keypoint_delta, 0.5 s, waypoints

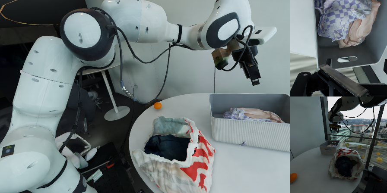R 422 226 495, 40 92 6, 36 -21 91, 88. Camera 557, -8 40 91, 98 20 0

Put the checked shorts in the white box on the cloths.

R501500503502500501500498501
